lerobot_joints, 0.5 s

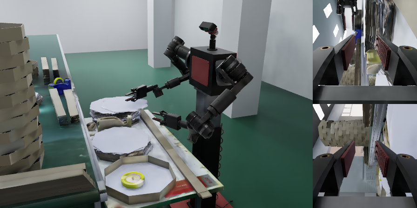R joints -138 91 113 -114 148 45 -30, 431 -360 212, 82 57 1, 1 0 -100, 35. L joints 39 82 23 -84 69 68 -44, 297 -118 136, 49 -87 -3, -1 3 -100, 36. Camera 929 1682 921, -32 -88 -34, -94 34 0
{"right_j1.pos": -138.2, "right_j2.pos": 90.8, "right_j3.pos": 113.1, "right_j4.pos": -113.7, "right_j5.pos": 148.1, "right_j6.pos": 44.8, "right_j7.pos": -30.4, "right_grip.pos": 41, "left_j1.pos": 39.1, "left_j2.pos": 81.7, "left_j3.pos": 22.8, "left_j4.pos": -83.9, "left_j5.pos": 68.6, "left_j6.pos": 68.3, "left_j7.pos": -43.9, "left_grip.pos": 42}

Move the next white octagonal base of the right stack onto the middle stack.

{"right_j1.pos": -151.1, "right_j2.pos": 95.9, "right_j3.pos": 127.4, "right_j4.pos": -109.6, "right_j5.pos": 154.7, "right_j6.pos": 64.4, "right_j7.pos": -27.3, "right_grip.pos": 42, "left_j1.pos": 33.6, "left_j2.pos": 101.8, "left_j3.pos": 21.5, "left_j4.pos": -58.7, "left_j5.pos": 62.4, "left_j6.pos": 59.5, "left_j7.pos": -51.8, "left_grip.pos": 42}
